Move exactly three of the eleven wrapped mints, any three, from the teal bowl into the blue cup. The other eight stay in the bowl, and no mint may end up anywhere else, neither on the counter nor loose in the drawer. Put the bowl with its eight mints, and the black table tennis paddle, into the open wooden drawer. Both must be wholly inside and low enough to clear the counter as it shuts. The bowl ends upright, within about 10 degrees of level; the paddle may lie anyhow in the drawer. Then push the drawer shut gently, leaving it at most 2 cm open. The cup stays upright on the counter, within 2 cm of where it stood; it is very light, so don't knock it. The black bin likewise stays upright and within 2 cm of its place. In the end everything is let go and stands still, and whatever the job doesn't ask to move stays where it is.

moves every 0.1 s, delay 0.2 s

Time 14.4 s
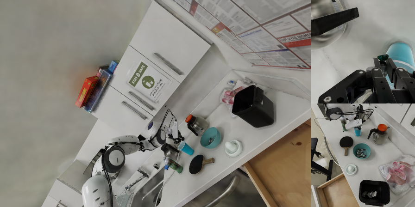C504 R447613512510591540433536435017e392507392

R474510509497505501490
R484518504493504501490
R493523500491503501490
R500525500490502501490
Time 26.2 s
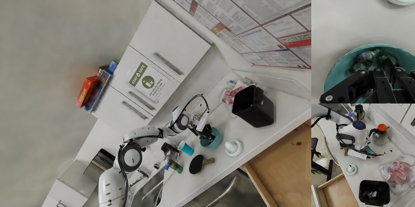C504 R491635465499600499411498455012e411522391

R497494496
R497501496
R497502496
R497501497
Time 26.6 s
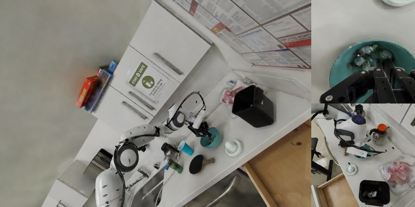C504 R491629465499600499411498455012e410519390

R498501498
hold
hold
hold
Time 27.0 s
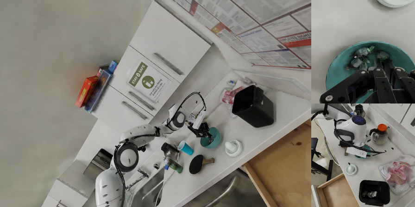C504 R490629464498600497411497455012e410519390

R501499502
R501499502
R501499502
R501500502
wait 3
